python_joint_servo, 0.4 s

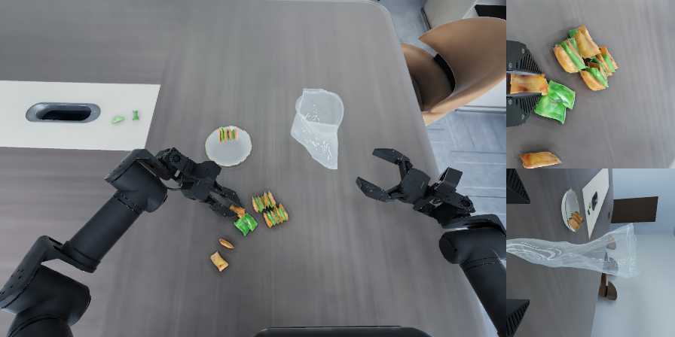R joints 9 -45 1 -89 -41 -9 52, 489 -268 95, 60 79 -16, 80 -60 0, 108. L joints -37 46 -47 -92 7 7 -81, 378 106 20, -25 -62 -75, -93 37 0, 23. Camera 161 54 756, 43 -1 -90, -2 -100 0
right.servo_j([0.165, -0.792, 0.009, -1.557, -0.707, -0.164, 0.902])
right.gripper.move(0.108)
left.servo_j([-0.651, 0.803, -0.828, -1.599, 0.124, 0.115, -1.421])
left.gripper.move(0.023)

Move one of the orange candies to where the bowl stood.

left.servo_j([-0.650, 0.805, -0.827, -1.611, 0.124, 0.125, -1.419])
left.gripper.move(0.000)
